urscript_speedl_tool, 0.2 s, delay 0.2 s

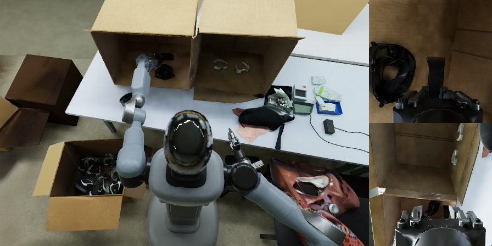R 267 1052 493, -28 4 96, 11 99 -1, 53. L -142 1096 1094, 29 61 74, -3 -76 65, 21. Camera 1242, 1 89 46, 100 -1 0

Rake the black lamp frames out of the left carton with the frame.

speedl(in_tool([0.000, 0.000, 0.000, 0.00, 0.00, 0.00]), a=5) # right
rq_move(132) # right
speedl(in_tool([-0.005, -0.088, 0.095, 0.00, 0.16, -0.12]), a=5) # left
rq_move(255) # left
